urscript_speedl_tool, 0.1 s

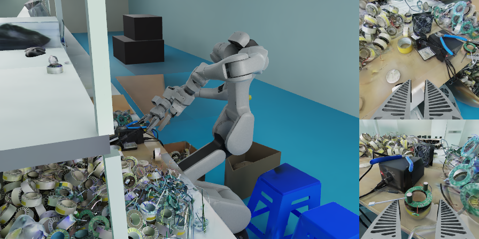R -226 791 2023, -62 47 -63, -72 -1 69, 95. L -91 658 1689, -56 82 14, 25 0 97, 33. Camera 816, 0 34 94, 100 0 0

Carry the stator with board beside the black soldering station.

speedl(in_tool([0.054, 0.003, -0.199, 0.00, 0.00, 0.00]), a=5) # right
rq_move(51) # right
speedl(in_tool([0.000, 0.000, 0.000, 0.00, 0.00, 0.00]), a=5) # left
rq_move(183) # left
